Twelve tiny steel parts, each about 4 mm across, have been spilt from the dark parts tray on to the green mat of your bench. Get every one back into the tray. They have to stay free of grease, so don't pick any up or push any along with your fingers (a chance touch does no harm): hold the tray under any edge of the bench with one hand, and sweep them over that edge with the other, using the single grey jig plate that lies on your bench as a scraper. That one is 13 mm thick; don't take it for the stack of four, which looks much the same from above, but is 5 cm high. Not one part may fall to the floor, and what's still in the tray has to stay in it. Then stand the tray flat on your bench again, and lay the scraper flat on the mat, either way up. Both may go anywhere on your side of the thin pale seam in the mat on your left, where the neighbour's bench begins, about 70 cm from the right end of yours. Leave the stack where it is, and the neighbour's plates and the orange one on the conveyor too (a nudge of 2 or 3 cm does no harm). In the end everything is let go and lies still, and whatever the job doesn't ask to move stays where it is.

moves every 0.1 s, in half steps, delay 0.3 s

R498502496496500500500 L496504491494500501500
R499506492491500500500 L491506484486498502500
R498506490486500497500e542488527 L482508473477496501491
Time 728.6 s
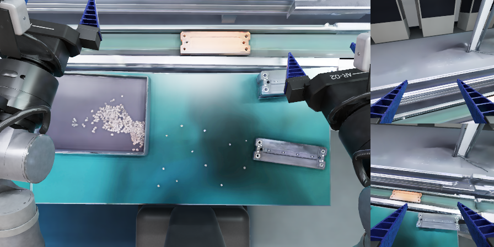C587 R558622288489559580599499515104e567617183 L450619315516526595598505482103e435617185

R498508486481500497500e555482537 L479506466472496501491e446486517
R496510482478498494493 L474506461469494503488e432480523
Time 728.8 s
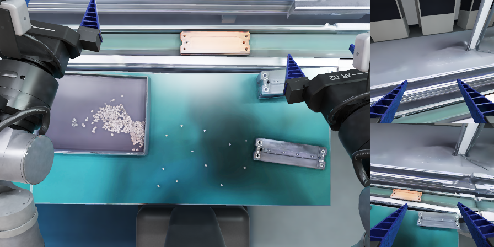C587 R558622287489562578599499515104e569616185 L449621313516531594598504482103e435617185

R493514479474500496493 L477510458466496506493
R493512479472500497493e532474554 L481510456465496504489
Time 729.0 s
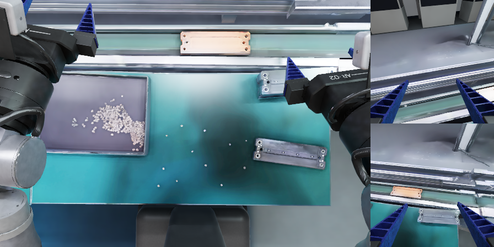C587 R558623286490566575599500514104e571615187 L447622310515539591599502483098e433617186

R493512479472500497500e567458554 L477508458464496503492
R500514480473500494495 L475508458466496502489e469476544
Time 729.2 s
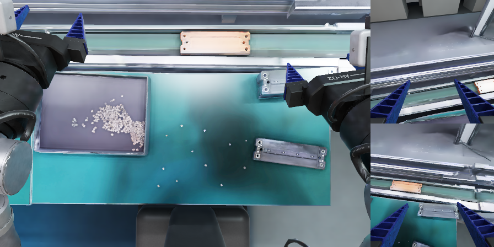C587 R558625283491572569599499514100e575613192 L444624305512550586599502485091e426615189

R498514479473498494500 L473508459466494502493e467472545
R499514478473500492494e580420553 L475512457464494503489
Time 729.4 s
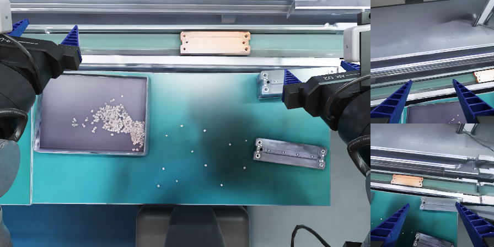C587 R556626281491579561599501514096e579610197 L442626300510562578599501486084e424613192

R499514478473500492500e557424551 L475512458464496503493
R499514478473498494494 L475512458464496503489
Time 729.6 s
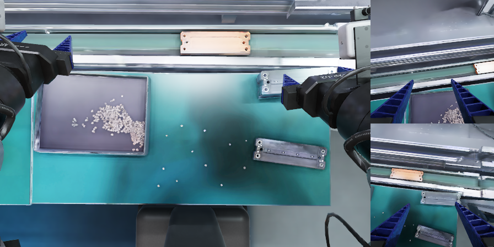C587 R556627279492585553599501514093e588604203 L440627296509571570599500488077e421611197

R499514478472500495500 L475512457464494503493e442448538
R499514477472502495495e514444542 L475512457464494503489e407420532
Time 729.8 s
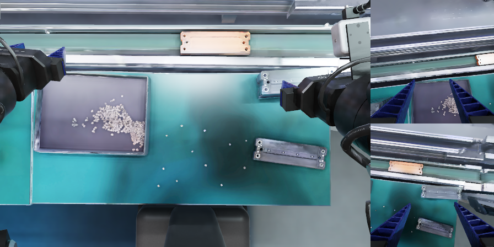C587 R556629276494590544599500513090e595596208 L437629291507580559599499490071e419608201

R500512480473500494500 L467516455461496506493
R498514481474500496495 L473516457463496505489
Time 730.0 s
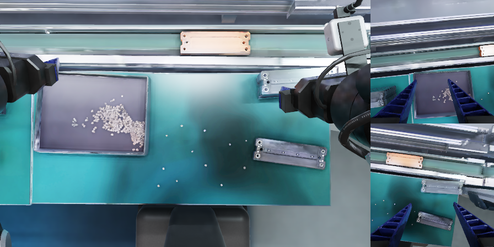C587 R555630273495594534599500514086e597591212 L435630286506587548600498492064e416604205

R498512481477502497500e498464529 L477512462469496505492e458434523
R501508487483502496500e503466523 L481508471477498503500e470450515
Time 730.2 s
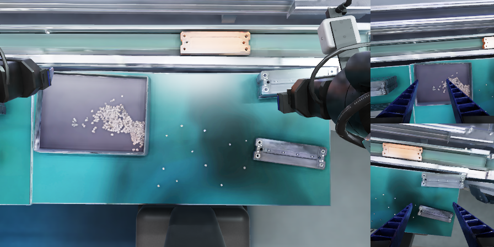C587 R555632271496597525599500514084e598586216 L433631282504593536600498494058e407596208

R501504493488500497500 L484508479481498502494
R501504493490500498500 L488508481483496501494
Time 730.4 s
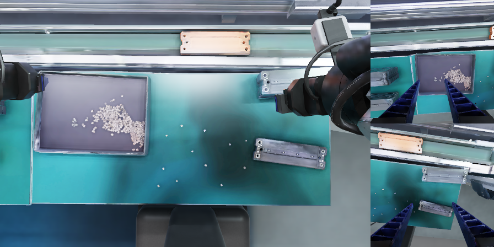C587 R554633269497599516599501514081e598582219 L430633277503597524600498496051e402589211

R499504492491500500500 L488506483486498502500e487470510
R497504493493500499500e507468512 L489504485488498503500e484466509
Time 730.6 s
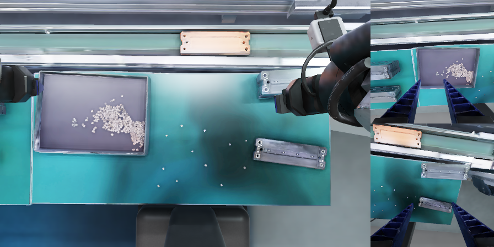C587 R554634267499600509599500513080e598579222 L428634274502599515600499497046e399584213

R498504494495500498500e513458514 L493502488490498502500
R506502498495500498500 L493502490491498500500
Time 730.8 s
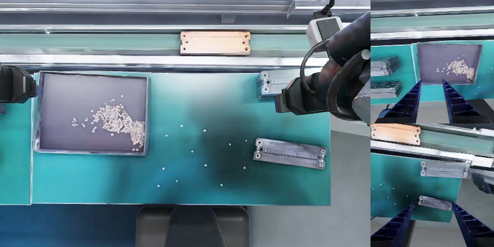C587 R555634267499600507599500513080e598578223 L428635273501599511600499498043e399583214

R500504496493500499500 L493502490491498500500
R501502497 L493504490492500501500e488466507
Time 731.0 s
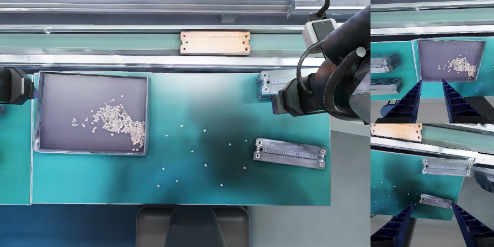C587 R554635266499600504599501513080e598576224 L427635271500600507600500498043e397580214

R498502496496500500500e507468510 L496502491492500501500e483460507
Re508468508 L492500497
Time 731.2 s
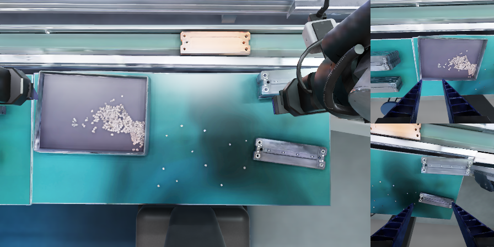C587 R554635265500600502599500513080e599574224 L426635270500600504600500499043e397579215

R506500504
hold
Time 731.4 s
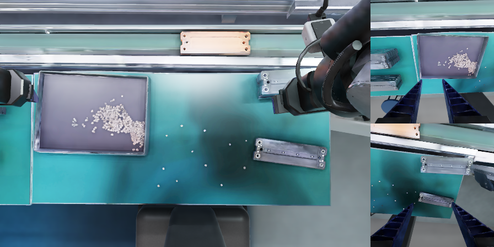C587 R553635264499600500599501513080e599572225 L425635269500600500600500499043e396576216

hold
hold
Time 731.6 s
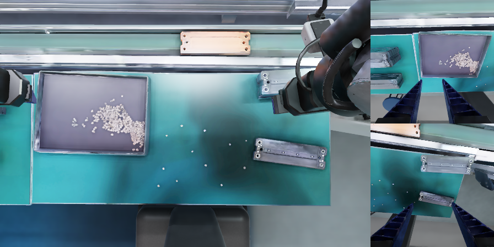C587 R554635265500600500599500513080e599570226 L425636269500600500600500499043e395574216

hold
hold
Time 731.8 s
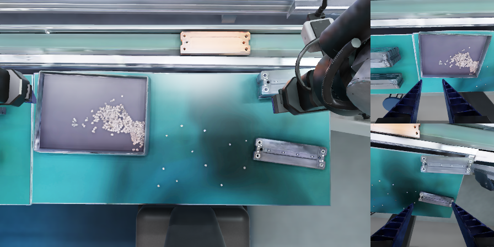C587 R554635265500600500599500513080e599570226 L425636269500600500600500499043e396574216

hold
hold
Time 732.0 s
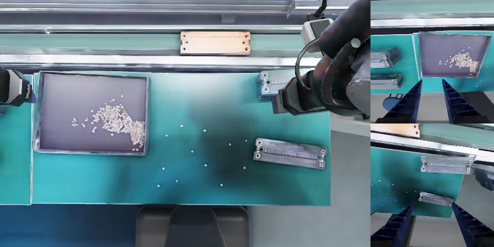C587 R554635265500600500599500513080e599570226 L425636269500600500600500499043e396574216

R502504495500494500500 L497504499
R502508490500486500500 L496508500
R505516482500476500495 L492514497
R506522478500470500495e518476492 L492518497e484474494
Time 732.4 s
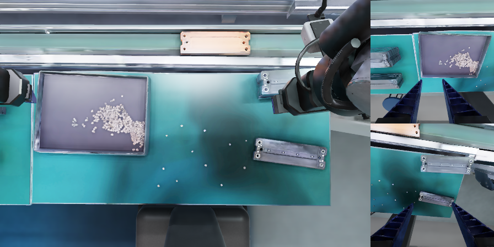C587 R554636265500600500599500514080e599570226 L425636269500600500600500499043e395574216

R508524473499466498500e521472493 L489520496500502500495e482466495
R510522474501462497500 L486520497501502502495
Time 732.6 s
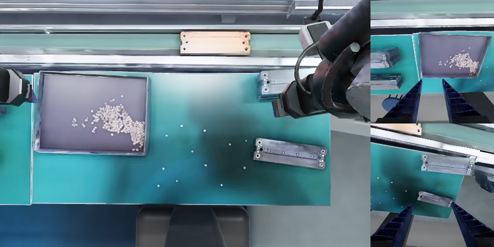C587 R554636264500600500598500520079e600569225 L425636269500600500600500499043e395574216

R506524473500462500500 L488524497
R509528470500464500500 L485528496
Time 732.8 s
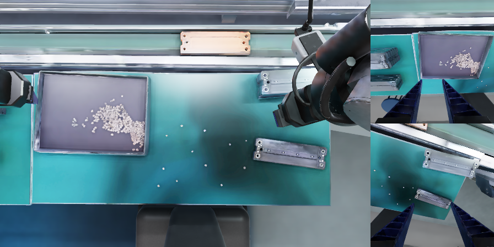C587 R556639261500600500594500534076e602567224 L424639269500600500600500499041e393571215

R509528470500464500500 L482530495498502501500e493490494
R509526470497464499500e512492488 L482532495e491488495
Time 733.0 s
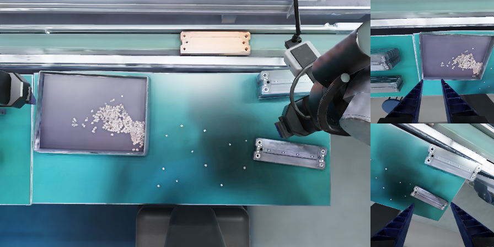C587 R556642259500600500588500547076e604567223 L423641269500600501600500499039e393571214

R507526471499464498500e511492491 L479532496500504500495
R508524473500462500500 L481534497500504500495
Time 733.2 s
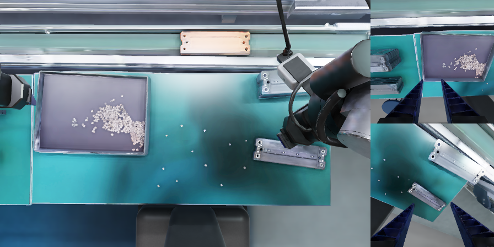C587 R557644257500600501583500556076e605567221 L422643268500600500600500498039e392571214

R505524472498462501500 L480534494
R509526470500464500500 L485534496
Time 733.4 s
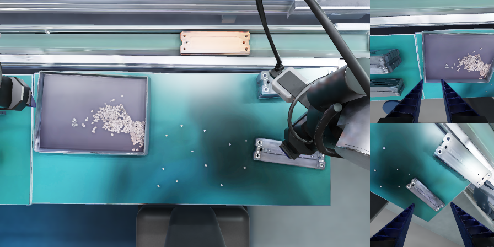C587 R558646254500600500575500566076e606566220 L420646268500600500600500497038e392570213

R507526471500464500500 L487532495
R508526468497464499500 L487528495
